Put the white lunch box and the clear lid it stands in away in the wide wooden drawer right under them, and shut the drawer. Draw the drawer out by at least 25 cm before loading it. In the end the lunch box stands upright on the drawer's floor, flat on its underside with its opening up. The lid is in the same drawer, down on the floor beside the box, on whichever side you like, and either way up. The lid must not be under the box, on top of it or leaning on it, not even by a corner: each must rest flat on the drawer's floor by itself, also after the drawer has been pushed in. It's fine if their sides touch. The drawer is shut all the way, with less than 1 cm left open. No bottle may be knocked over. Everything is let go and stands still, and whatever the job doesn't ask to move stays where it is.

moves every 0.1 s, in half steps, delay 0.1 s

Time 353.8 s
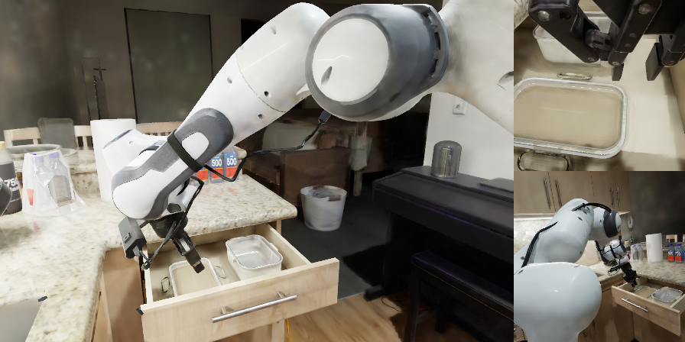C514 R461600415533592523445498584030e533492340

R586442439490438502500
R582448434490438502500
R579462430490438502493
R574472427492438502494
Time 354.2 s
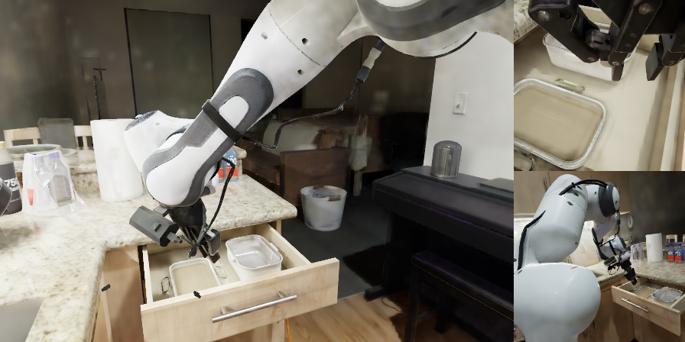C514 R471593410526593527425501567028e543475336

R570482425492438502490
R565490422493438504495
R562494420493438504489
R560494421493438504494
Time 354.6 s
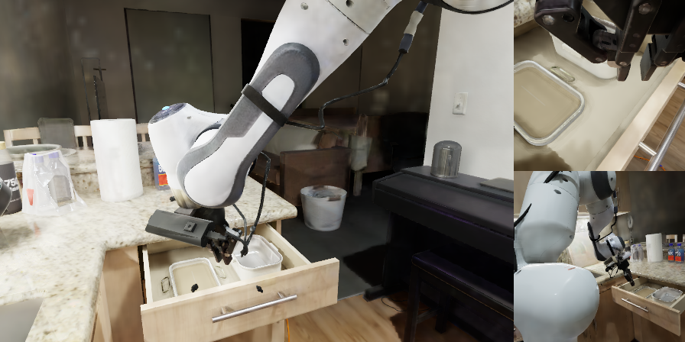C514 R478592401518594530410503544017e552465331

R561494423495438503489
R559492423495438503495
R554498429495438503490
R551502433495438503495
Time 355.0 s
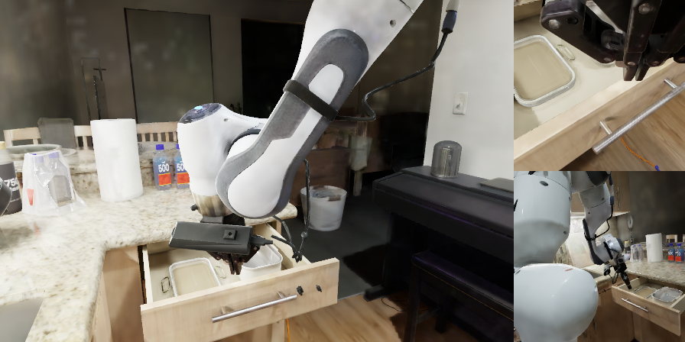C514 R485593392509595530402503519006e560459326

R547520441495438503493
R543536448495438503500
R533550461497444505500
R524554471497452505500
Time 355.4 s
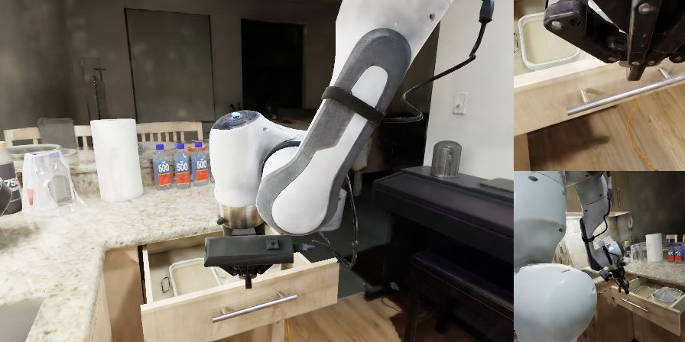C514 R492598385500596528400503492000e564457324

R514552482497460505500
R505548488497466503500
R499534494497474503500
R497528495499478502500
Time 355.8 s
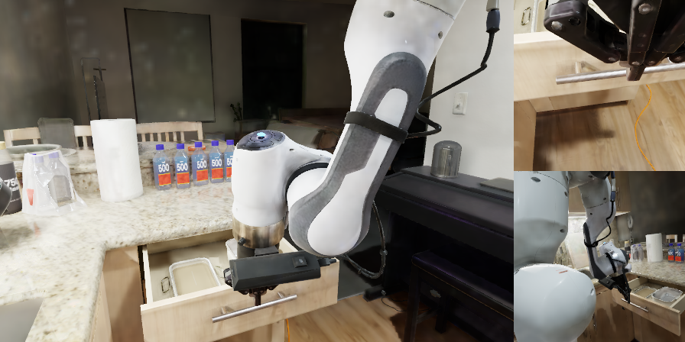C514 R494605383496596526403502478000e563458327

R495524497499480504500
R493522498499480504500
R495522497499482504500
R495522497499482504500
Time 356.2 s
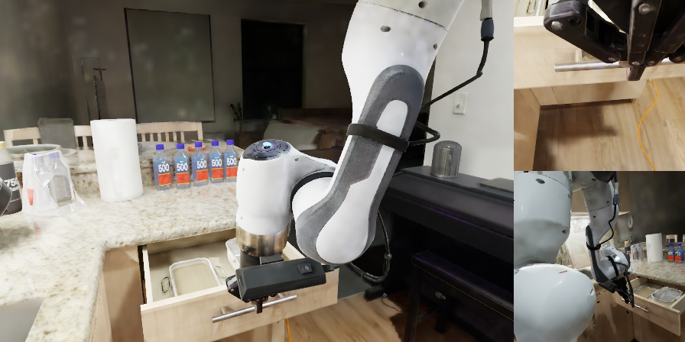C514 R495608383494597525404502472000e562459330

R493522498499482504500
R493522498499482504500
R491516498499484502500
R489510499499488502500
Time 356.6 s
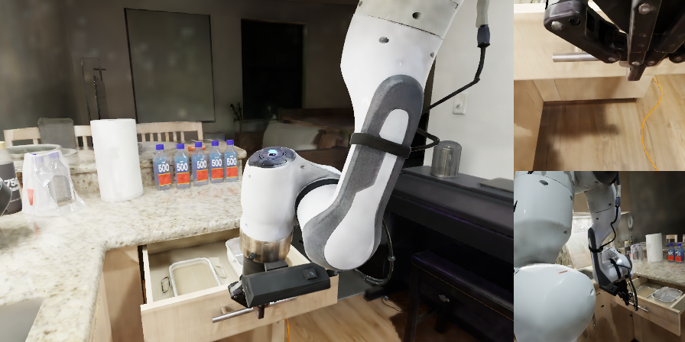C514 R496611382493597525405501468000e561460331

R488504501501490504500
R488500501501490504500
R488500501501492504500
R487500499501492504500
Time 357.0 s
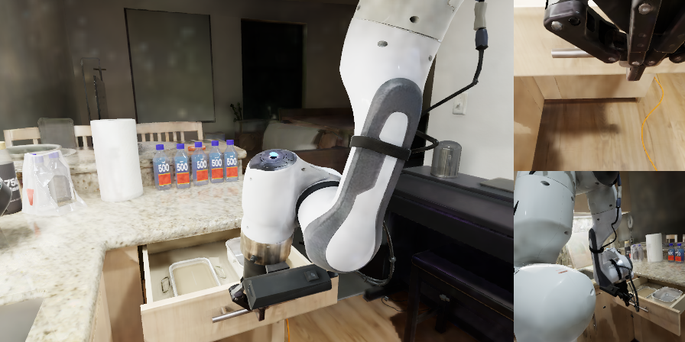C514 R495611383493597524406501467000e561461332

R490502501500492502500
R494502500
hold
hold
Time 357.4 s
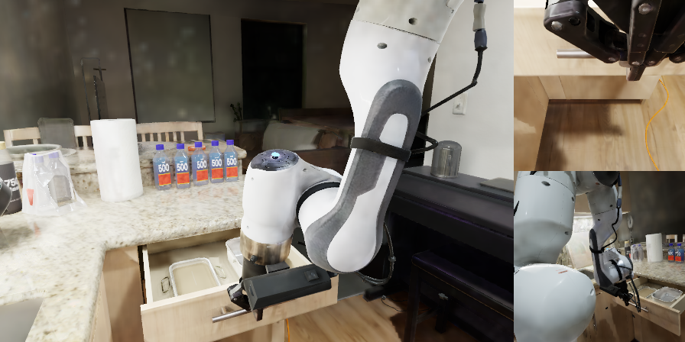C514 R494611383491597524407500464000e561461332

hold
hold
hold
hold
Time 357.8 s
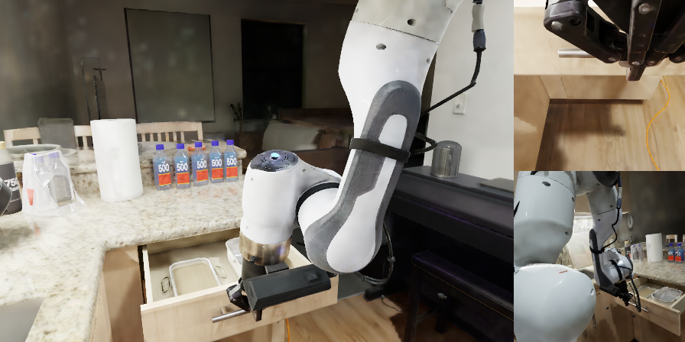C514 R494611382491597524407500463000e560462333

hold
R500516506
R499532511
R490544527
R481552540
R472542552501506504500
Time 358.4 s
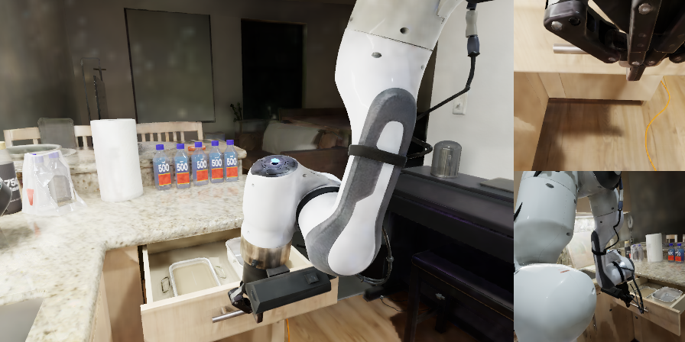C514 R494615385491597525408502462000e558464335

R466528560501506504500
R461518574506504507500
R456508587510504508500
R460500593512504507500
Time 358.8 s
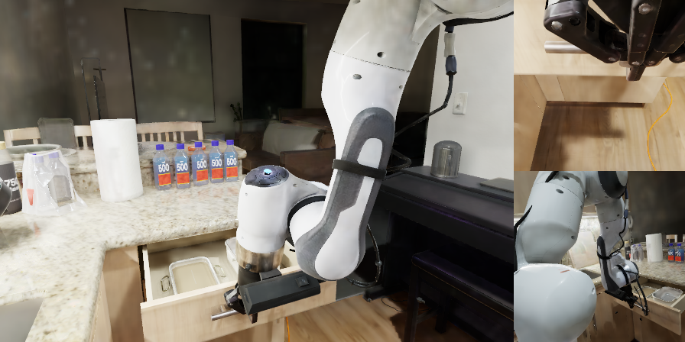C514 R491619391491596525407501462000e555469339

R456496602515504509500
R455496606517504508500
R457496598517506508500
R456496602517506508500
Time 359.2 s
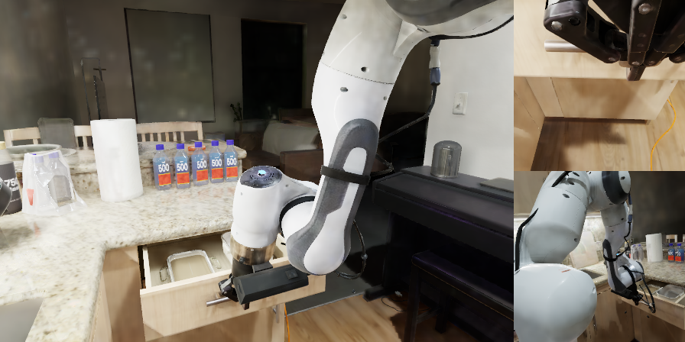C514 R486619405488594532408501461000e551474343

R454498604517506510500
R459498597515506511500
R456498602517506510500
R454498604517506510500e463552518
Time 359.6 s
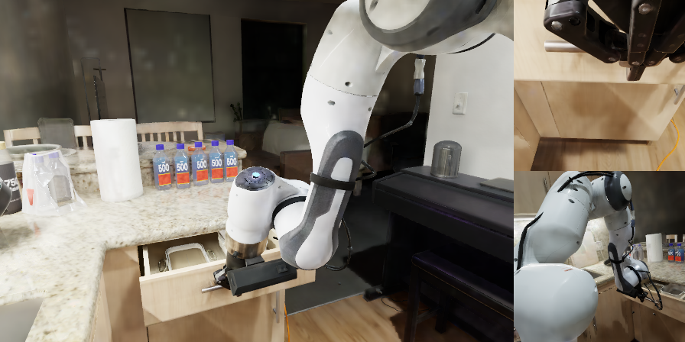C514 R481619417485591538408501461000e547479345

R457498598515506509500
R455498600515506511500
R454498604515506511500
R457500598515506511500
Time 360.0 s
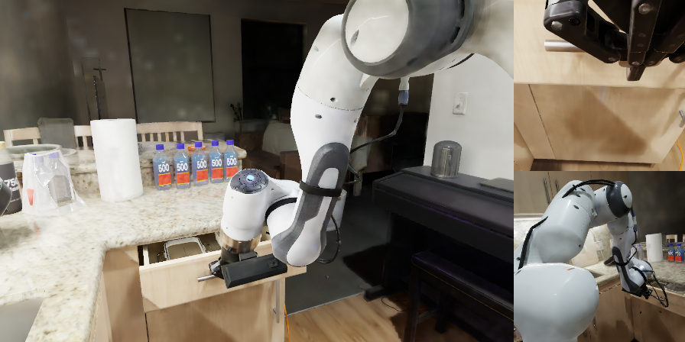C514 R477620429483588545408502461000e543485348

R454500602515506511500
R452500605516506513500
R457500598515506511500
R455500600516506513500
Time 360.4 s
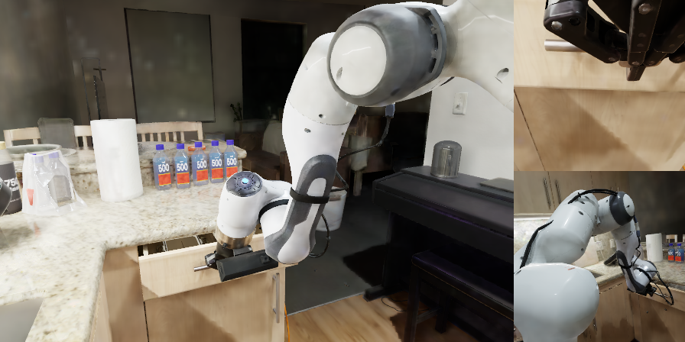C514 R472620441481584551408502461000e541492350

R456500596513506511500
R462500580511506510500
R467500572507506511500
R474498567504506509500
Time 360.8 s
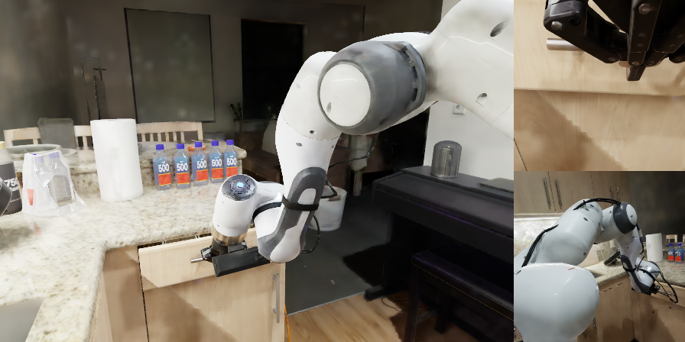C514 R468620450479581555408503461000e539499353

R481498554502508508500
R484496551500506506500
R485496547499506504500
R487496545499506504500e512528522
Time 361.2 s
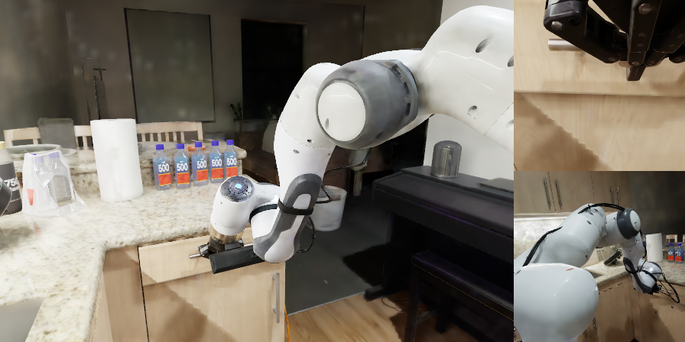C514 R465620456477579556408501461000e539503356

R488496542499506504500
R492496535500506502500
R494496533500506502500
R494496533499506502500
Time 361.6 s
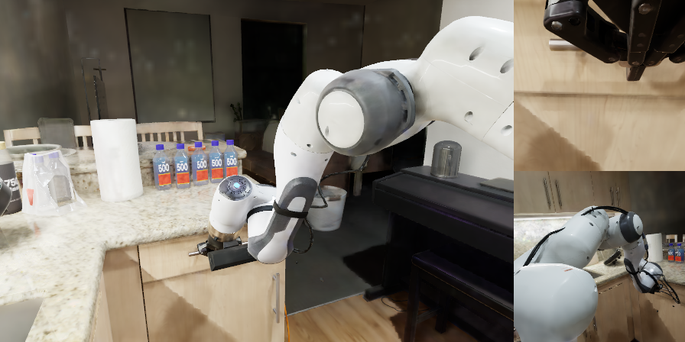C514 R463620459477579557408501461000e540506357

R492496535499506502500
R494494534499506502500
R497494530499506502500
R500494525499506502500
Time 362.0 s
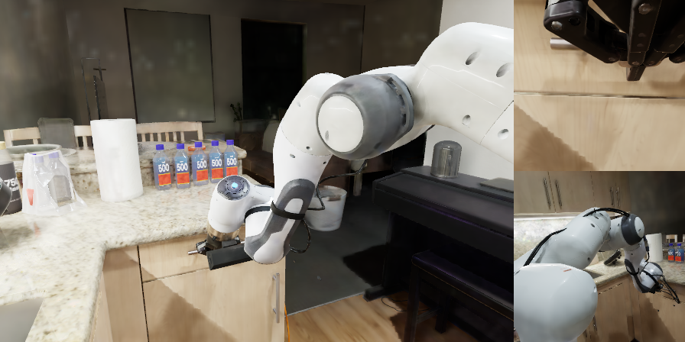C514 R462621460477579557408502461000e540507358

R502492522499506502500
R502492522499508502500
R502492522499508502500
R502490522499506502500
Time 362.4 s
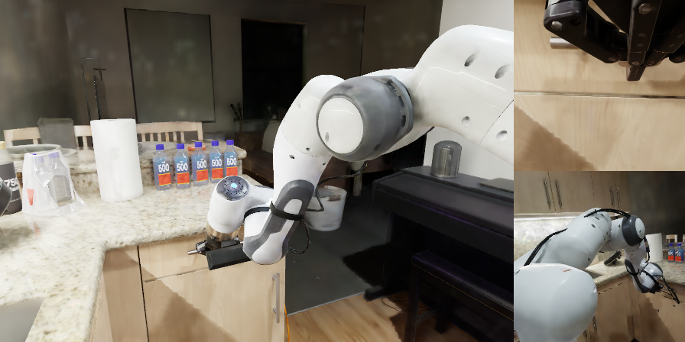C514 R462621461478579557407501462000e540508358

R501490520
R503488520
R503488520
R503486520
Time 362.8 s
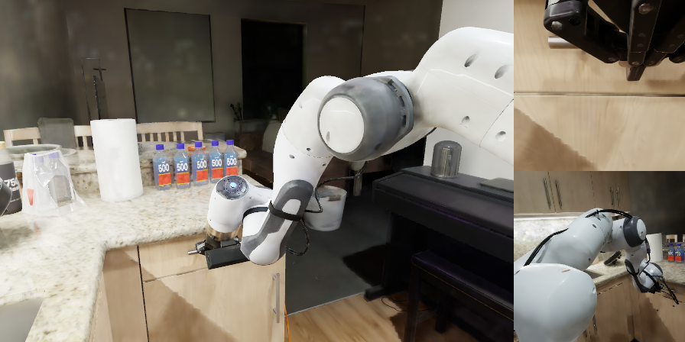C514 R462621461478580556407500463000e541509359

R502486518
R507484504500502500500
R514482490496502499500
R522470465491502496518
R531460445484502494518
R533462444484502494516
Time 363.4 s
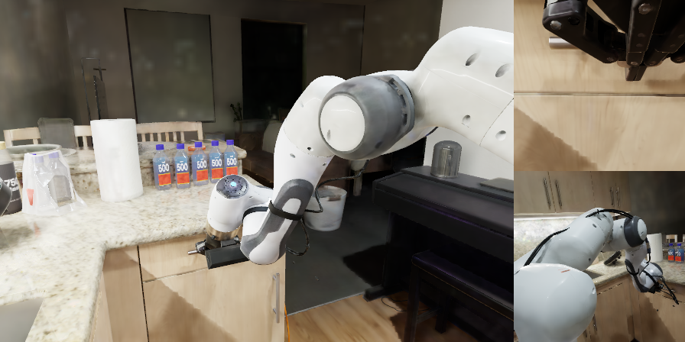C514 R462621460478580555407500463006e542507359

R541450428479502491540
R548444414475502490540
R551444407472502488540
R552448402474502488540
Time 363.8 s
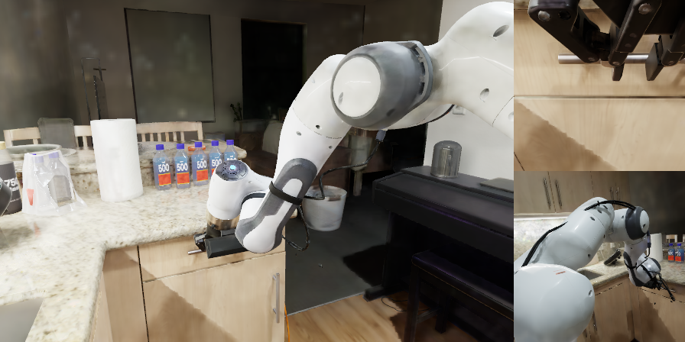C514 R464614455479584550407499463034e546499359

R545468416479500489540
R538488431485500491540
R534502446488500493531
R530510455490502494522
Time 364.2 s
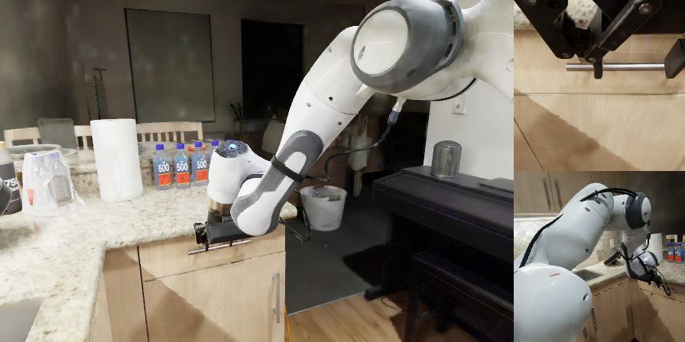C514 R467607449482588544407499463074e551490358

R526510463493502496514
R522508465493502496505
R519504468495502495500
R516504475
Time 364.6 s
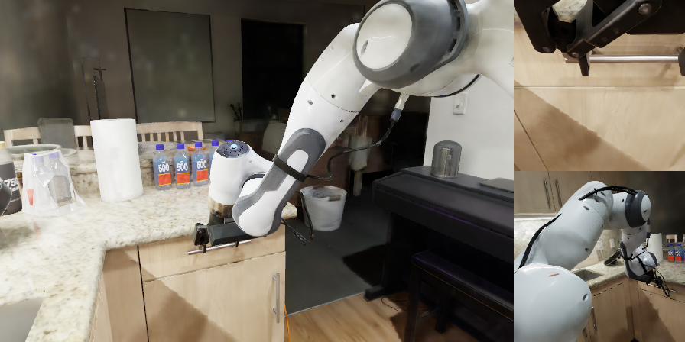C514 R468608447483589542407500463087e552489357

R512502483
R506502492
hold
R499502502
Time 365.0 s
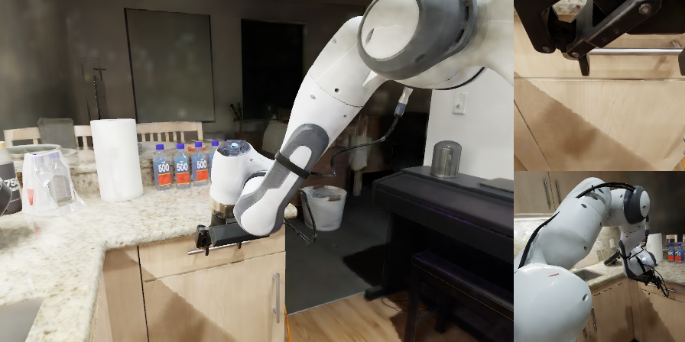C514 R470608444485590541407501464087e552487356

R497502505
R497502505
R497502505
R497502505
R497502505
R497502505
R497502505
R497502505
R497502505
R497502505
R497502505
R497504505
R497504503
R497504503
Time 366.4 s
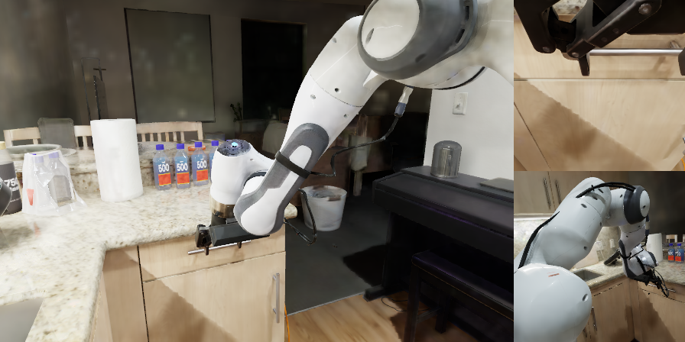C514 R470608444485590541407500464087e552487356

R498502500
hold
hold
hold
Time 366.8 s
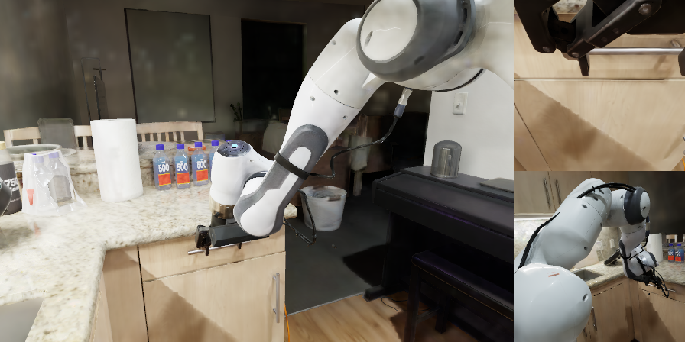C514 R470609444485590541407500464087e552487356

hold
hold
hold
hold
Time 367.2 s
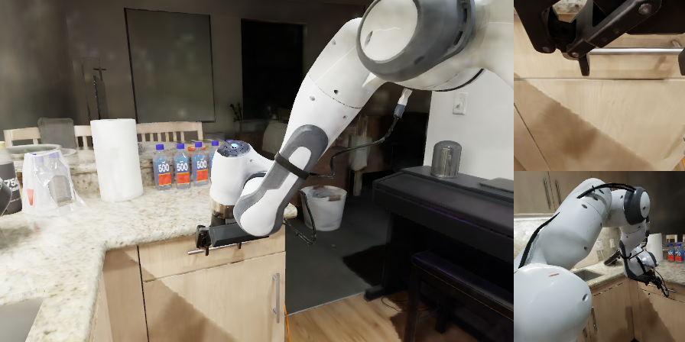C514 R470609444485590541407500464087e552487356

hold
hold
hold
hold
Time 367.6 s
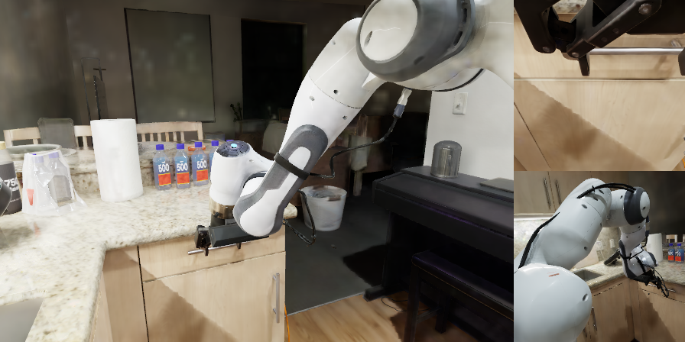C514 R470609444485590541407500464087e552487356

hold
hold
hold
hold
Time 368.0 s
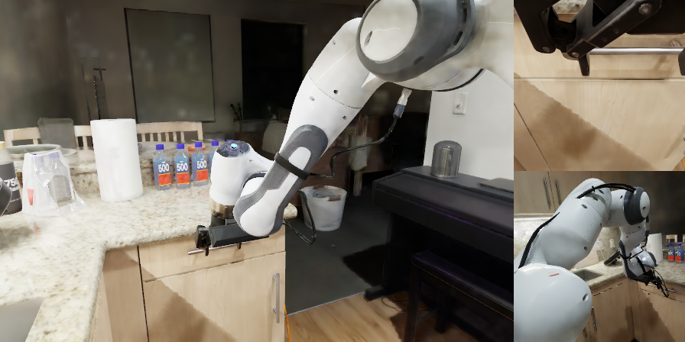C514 R470609444485590541407500464087e552487356

done
